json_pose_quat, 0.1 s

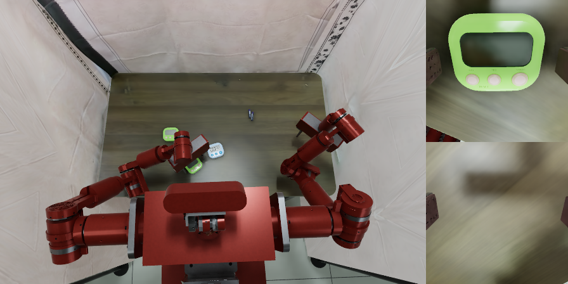R 322 -417 91, 2 -1 -100, -69 -72 -1, 94. L 262 64 28, -8 -5 -100, 58 -81 0, 89. Camera -16 -18 1202, 30 0 -95, -4 -100 -1
{"right": {"position": [0.322, -0.417, 0.091], "rotation": [0.003, 0.928, -0.372, 0.014], "gripper": 0.094}, "left": {"position": [0.262, 0.064, 0.028], "rotation": [0.013, 0.951, 0.307, -0.047], "gripper": 0.089}}

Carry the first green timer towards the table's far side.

{"left": {"position": [0.261, 0.064, 0.025], "rotation": [0.015, 0.950, 0.308, -0.049], "gripper": 0.088}}
